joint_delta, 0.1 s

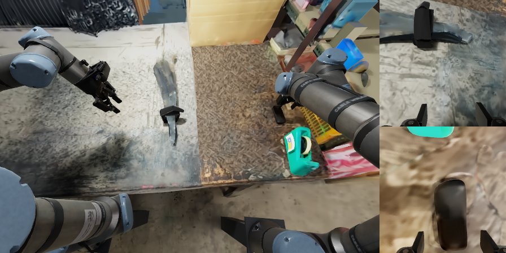R joints -91 -113 -99 -58 90 176, 595 -500 79, 0 0 -100, -5 100 0, 69. L joints -67 -90 -108 -88 69 101, 461 295 205, -9 -43 -90, -96 -21 20, 61. Camera 103 -35 761, 45 3 -89, 7 -100 0

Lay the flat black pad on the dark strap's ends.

R500500500500500500499 L594568416547399617501
